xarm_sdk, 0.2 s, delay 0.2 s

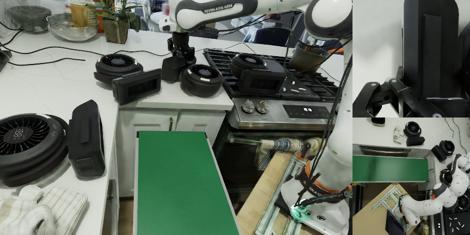R 707 -79 102, 0 -26 -96, -100 0 0, 77. Camera 180 637 486, 44 -64 -63, -74 -66 15
arm.set_servo_cartesian([707.0, -79.2, 102.1, 180.0, -15.3, -90.1])
arm.set_gripper_position(738)

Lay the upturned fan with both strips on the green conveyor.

arm.set_servo_cartesian([705.1, -76.6, 145.1, 180.3, -14.7, -92.2])
arm.set_gripper_position(355)
